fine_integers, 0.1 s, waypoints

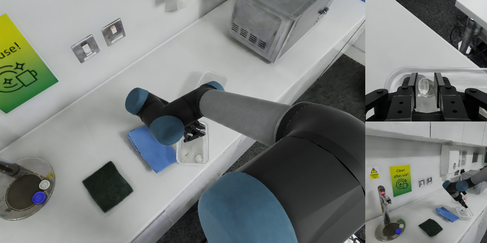R 476 -64 75, -38 -55 -75, -79 62 -5, 17. Camera 229 211 832, 37 -29 -88, -63 -78 -1
47629,-6407,7455,10583,-22281,4638,1736

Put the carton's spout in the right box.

52583,-12793,11664,10488,-23345,3983,21
